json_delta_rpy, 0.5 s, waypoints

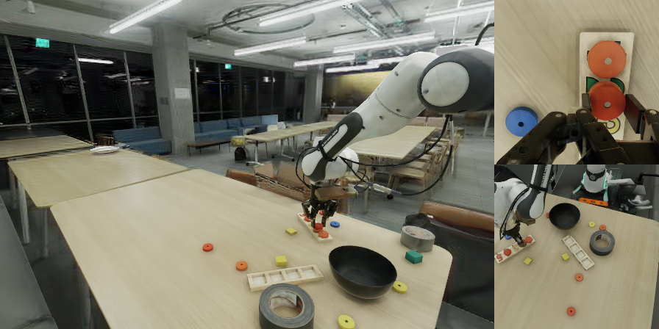R 590 -225 38, 0 0 -100, 57 82 0, 36. Camera 189 554 508, 69 -68 -26, -71 -71 -1

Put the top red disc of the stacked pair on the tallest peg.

{"arm": {"position": {"x": 26.2, "y": -19.4, "z": 64.0}, "rotation": {"roll": 0.1, "pitch": 0.2, "yaw": -0.8}, "grip": 0.23}}
